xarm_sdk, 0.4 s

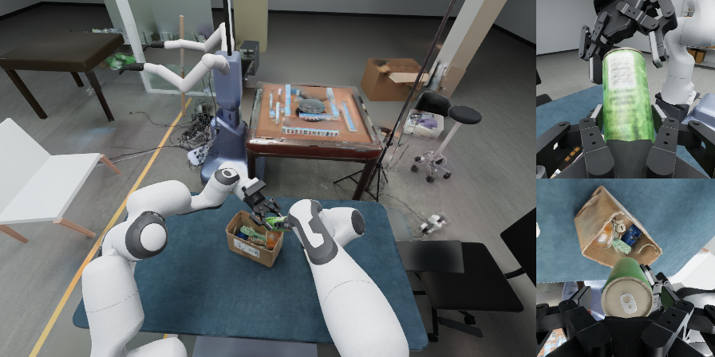R 482 -122 324, 41 55 -72, -42 82 38, 85. L 509 -84 285, -66 -71 -25, -74 68 0, 55. Camera -46 -66 1125, 69 2 -73, 6 -100 3
right.set_servo_cartesian([481.9, -121.5, 324.0, 152.0, 35.0, -169.7])
right.set_gripper_position(845)
left.set_servo_cartesian([509.2, -84.2, 285.4, -179.8, -75.5, -132.9])
left.set_gripper_position(551)

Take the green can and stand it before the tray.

right.set_servo_cartesian([480.9, -120.1, 324.4, 151.8, 34.8, -169.7])
right.set_gripper_position(446)
left.set_servo_cartesian([509.2, -84.3, 285.4, -179.7, -75.5, -133.0])
left.set_gripper_position(150)
